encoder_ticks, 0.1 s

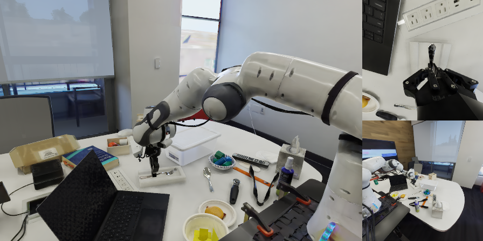R joints 21 78 -18 -60 24 135 107, 722 110 24, -1 0 -100, 94 -33 -1, 11. Camera -93 583 650, 74 -57 -34, -60 -80 4
2282,2939,1840,1360,2326,3584,3268,11

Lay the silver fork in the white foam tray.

2291,2901,1838,1311,2329,3592,3259,26
